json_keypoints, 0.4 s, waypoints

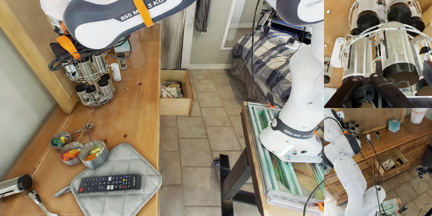R 793 52 225, 36 -36 -86, 72 70 1, 56. Camera 384 500 485, 18 -70 -69, -97 -23 -2
{"arm": {"points": [749.3, 94.7, 328.7, 765.8, 25.3, 225.0, 820.0, 78.1, 226.0]}}

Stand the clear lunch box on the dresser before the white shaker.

{"arm": {"points": [684.4, 50.7, 374.1, 703.6, -17.8, 270.4, 750.5, 41.1, 267.5]}}
